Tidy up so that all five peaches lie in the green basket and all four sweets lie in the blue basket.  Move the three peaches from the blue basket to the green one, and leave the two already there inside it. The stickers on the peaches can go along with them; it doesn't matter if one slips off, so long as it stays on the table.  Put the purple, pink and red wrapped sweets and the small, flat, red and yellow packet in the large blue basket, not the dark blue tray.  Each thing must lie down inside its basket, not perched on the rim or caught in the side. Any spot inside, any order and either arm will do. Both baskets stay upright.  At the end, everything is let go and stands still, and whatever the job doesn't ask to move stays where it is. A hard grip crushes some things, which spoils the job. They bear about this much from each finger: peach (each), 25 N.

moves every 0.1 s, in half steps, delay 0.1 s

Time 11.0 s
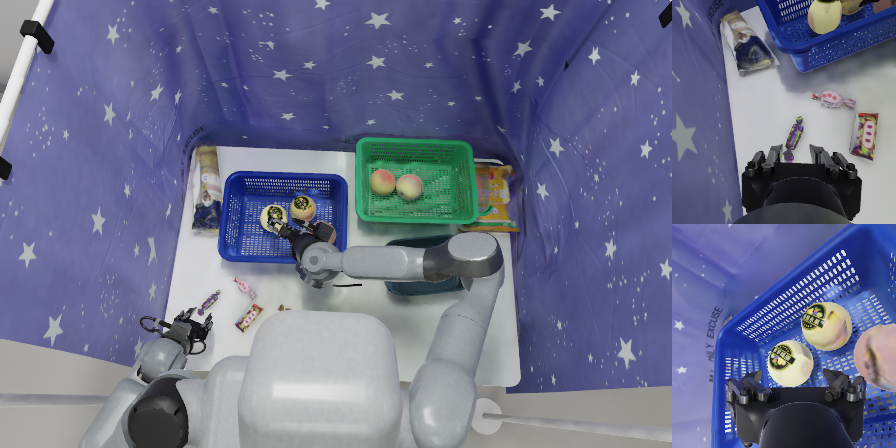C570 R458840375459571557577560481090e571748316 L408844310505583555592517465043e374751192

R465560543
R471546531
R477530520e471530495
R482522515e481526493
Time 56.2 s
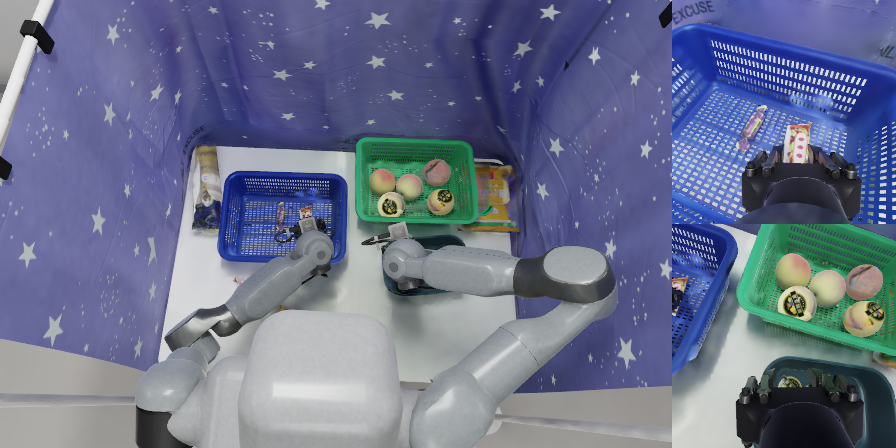C570 R543831355507591540596483523049e605708297 L477854381486579560596495529037e418795280

L496508499500500502519
L498504500500500500515
L498504498
L496504499
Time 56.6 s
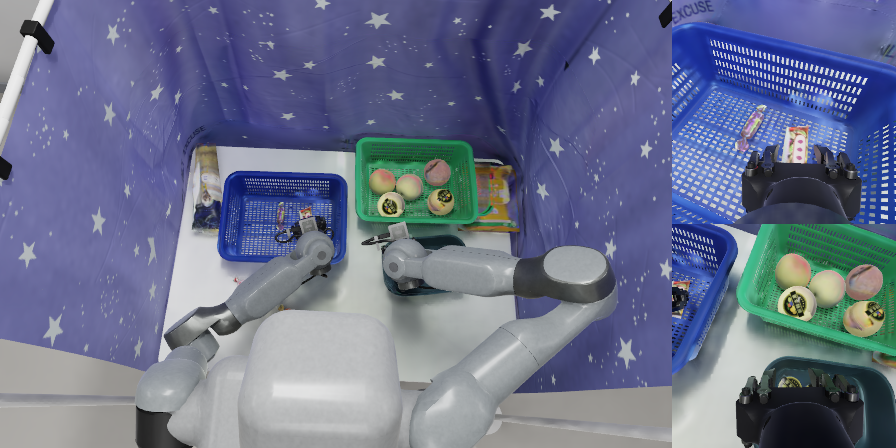C570 R543831355507591540596483523049e605708297 L477854381486579560596495529055e417795281

L496504501
hold
hold
hold
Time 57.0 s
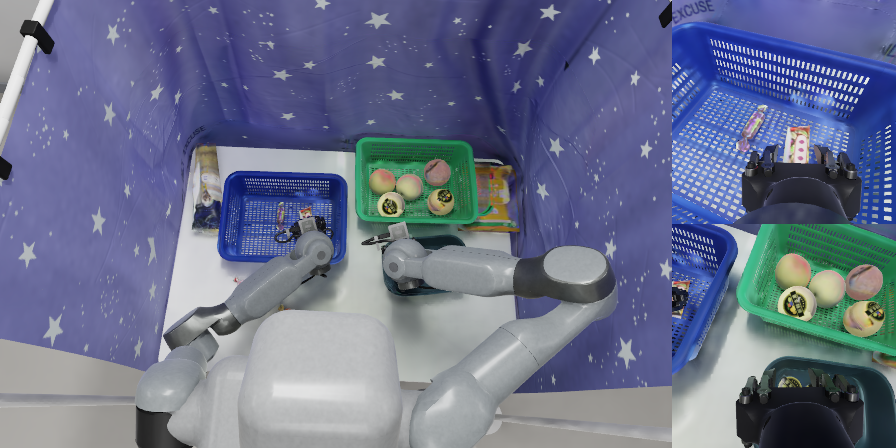C570 R543831355507591540596483523049e605708297 L477854381486579560596495529056e416795280

hold
R486504490498496500500 L498486488
R472506480498492502500 L494472479
R436514458497480505500 L475442460506504501500
R410520438493470507500 L454420447514506500500
R394526425491458510500 L435412440520510501500
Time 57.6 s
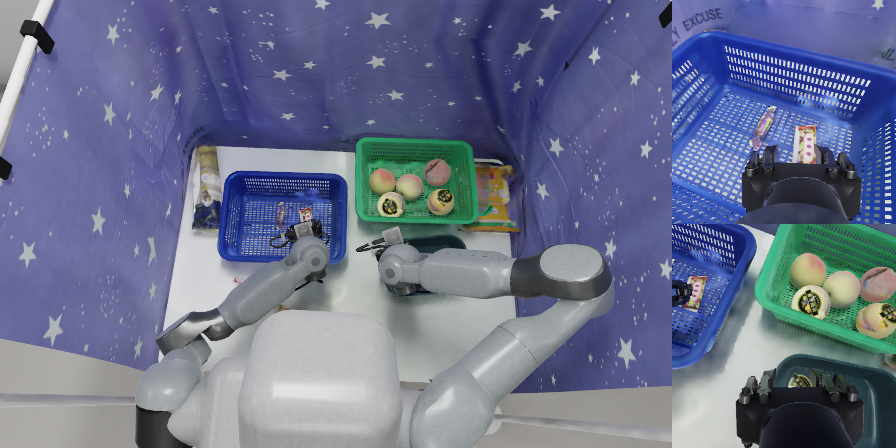C570 R533833349500592539593486534049e603709300 L471846374485577563596496527056e407794275

R389526422493452509500 L431410439524512500500
R389528418494450511500 L423422430524514500500e388472401
R388528416494446513500 L424432422522516500500e388456389
R392526417496446513500 L416448413516512501500
